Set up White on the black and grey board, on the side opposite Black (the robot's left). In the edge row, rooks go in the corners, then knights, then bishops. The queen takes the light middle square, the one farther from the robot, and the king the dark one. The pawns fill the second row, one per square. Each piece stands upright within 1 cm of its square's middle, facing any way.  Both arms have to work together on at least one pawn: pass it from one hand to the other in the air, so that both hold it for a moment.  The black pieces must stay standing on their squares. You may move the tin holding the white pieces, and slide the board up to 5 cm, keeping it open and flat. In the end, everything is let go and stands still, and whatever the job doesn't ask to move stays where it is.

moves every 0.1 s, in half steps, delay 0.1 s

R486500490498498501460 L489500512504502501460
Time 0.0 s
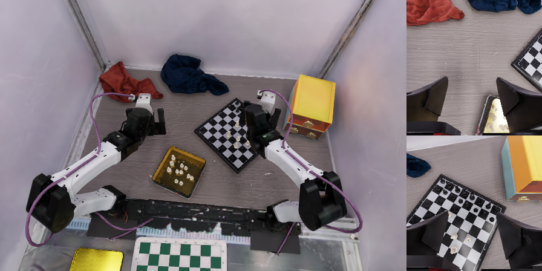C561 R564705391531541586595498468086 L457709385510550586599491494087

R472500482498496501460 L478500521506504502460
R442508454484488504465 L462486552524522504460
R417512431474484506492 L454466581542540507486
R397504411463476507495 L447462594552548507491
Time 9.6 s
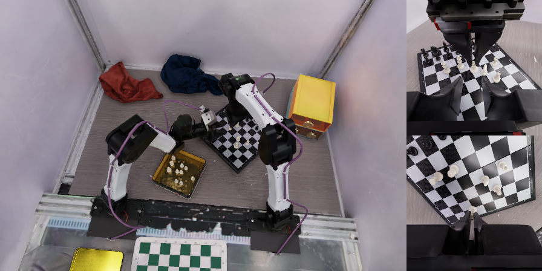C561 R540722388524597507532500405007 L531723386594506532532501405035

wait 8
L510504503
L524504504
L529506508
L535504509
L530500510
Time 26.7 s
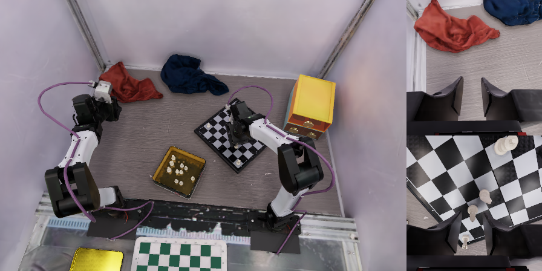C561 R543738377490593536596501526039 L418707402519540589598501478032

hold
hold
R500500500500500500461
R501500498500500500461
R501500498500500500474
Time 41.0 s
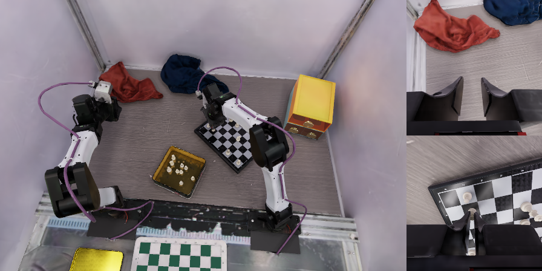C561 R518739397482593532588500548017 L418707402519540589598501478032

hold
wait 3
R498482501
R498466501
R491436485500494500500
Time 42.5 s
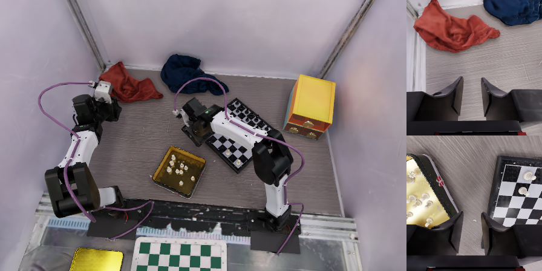C561 R502729369475594523565498576034 L418707402519540589598501478032

R420472363502444509500
R416472369503452511500
R420480370503458513500
R436498397501472513500
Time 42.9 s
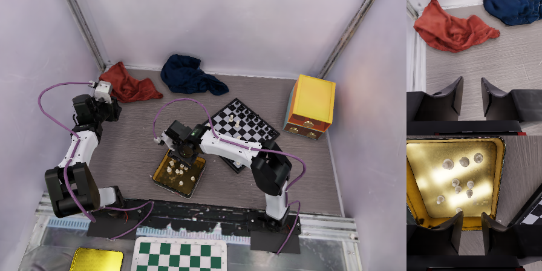C561 R489730347470594515540498591034 L418707402519540589598501478032

R448514420501484513500
R467524458501496513500
R480532482499502510500
R490528499500506508500
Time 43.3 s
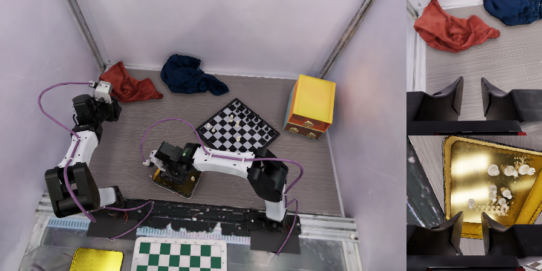C561 R483735333467594511527498596034 L418707402519540589598501478032

R491524504498506508500
R493524504498506506500
R495526503497506503500
R498526501496506501500
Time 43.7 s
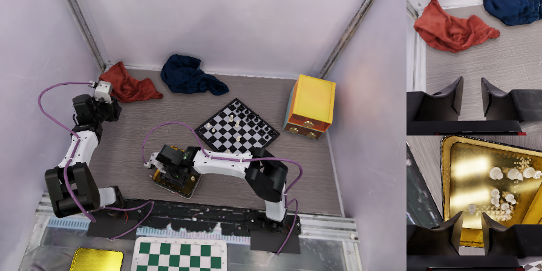C561 R482738333465593512528498596034 L418707402519540589598501478032

R502526501496506501500
R502518501496506501500
R502510501496506501500
R499504502497506503500
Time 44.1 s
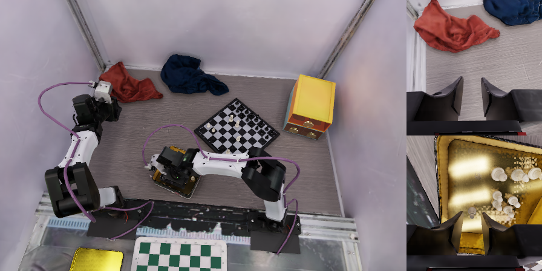C561 R482741333465593512528498596034 L418707402519540589598501478032

R498502501497506503500
R500502500496506501500
R500502500496506501500
R500502500496506501500
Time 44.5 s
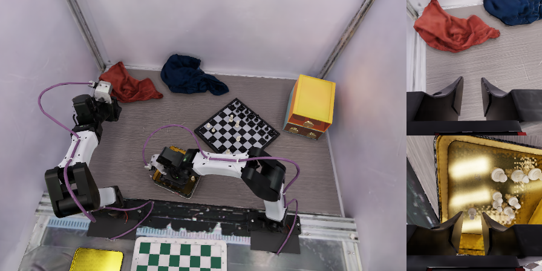C561 R482742333465593512528498596034 L418707402519540589598501478032

hold
hold
hold
hold
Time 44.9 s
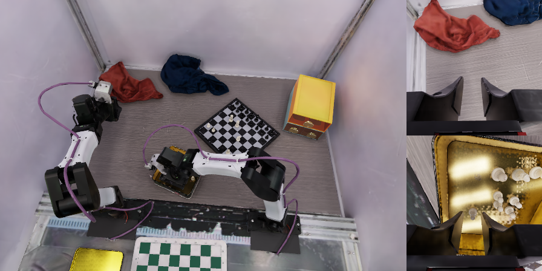C561 R482742333465593512530499595034 L418707402519540589598501478032

hold
hold
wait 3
R500498500500498500466
R500498500500498500466
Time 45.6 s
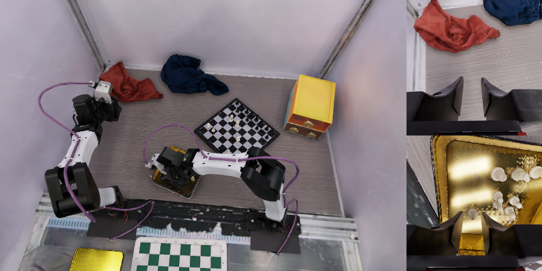C561 R482742333465593511531500595028 L418707402519540589598501478032

R500498500502498501478
R500498500502498501494
R500498500502500501494
R500498500502500501494
R500482500
R501466498
R514432504499506498494
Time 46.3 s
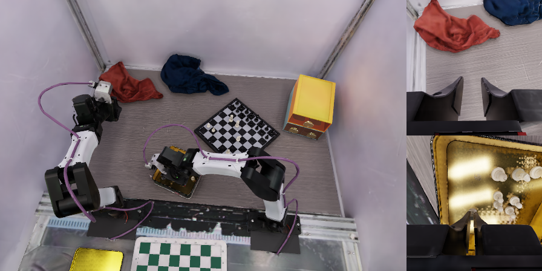C561 R482742333465593511531500595007 L418707402519540589598501478032

R524396510497512495494
R541380550500526500494
R560378586503538505494
R586412613503552505494
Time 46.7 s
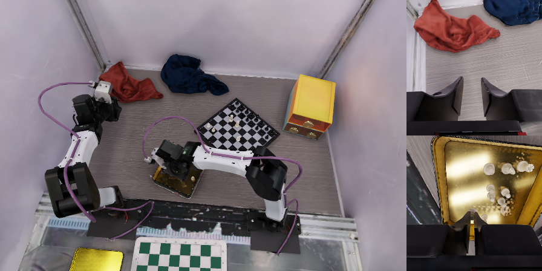C561 R484733337467594512536501593007 L418707402519540589598501478032

R598444625503558503494
R600466625502560501494
R596474622502560501494
R592472623504560501494
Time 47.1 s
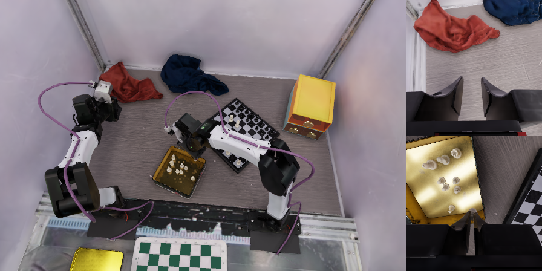C561 R499727357471594520561502579007 L418707402519540589598501478032

R589474628506558502494
R586486630504552499494
R586502630502546499494
R573526608501534496494
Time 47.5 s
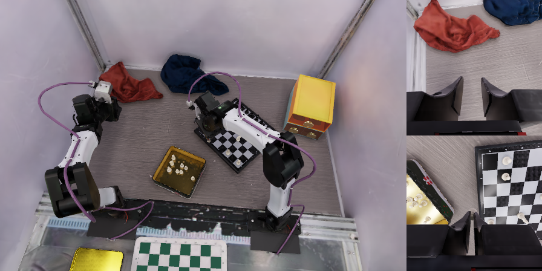C561 R513724378476592530581502558007 L418707402519540589598501478032

R558542587503522497494
R531546549502510499494
R508540531506504500494
R496530515506500500494
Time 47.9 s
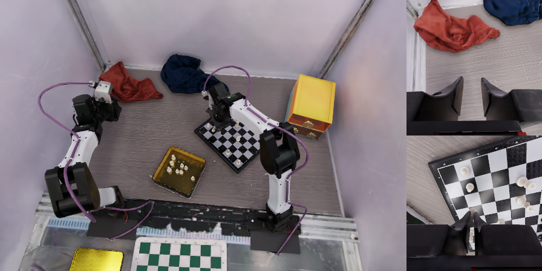C561 R524731390482593531589502546007 L418707402519540589598501478032

R497532505
R499530502
R500528500
R500524500
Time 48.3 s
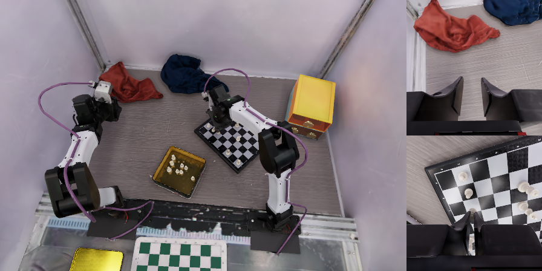C561 R523735391481593532589502546007 L418707402519540589598501478032

R499520502
R500518500
R500516500
R501516498
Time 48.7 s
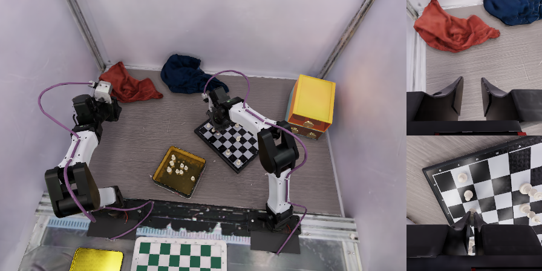C561 R523736391481592533589502546007 L418707402519540589598501478032

R501512498
R501512498
R503512497
R503512497
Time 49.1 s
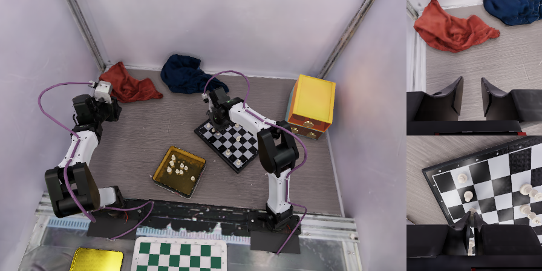C561 R523737392481592533589502546007 L418707402519540589598501478032

R503510497
R501506498
hold
hold
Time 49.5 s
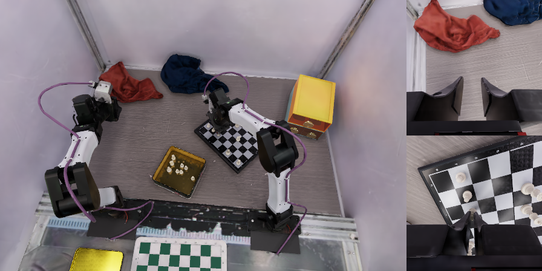C561 R524738391482593533589501546007 L418707402519540589598501478032

hold
hold
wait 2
R500500500498500499522
R500498500498500499522
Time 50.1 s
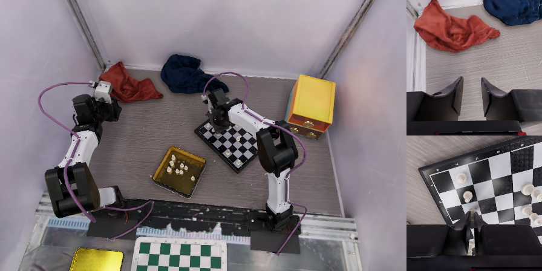C561 R523738391482593533589500546008 L418707402519540589598501478032

R500498500498500499519
hold
R500496500
R499494502
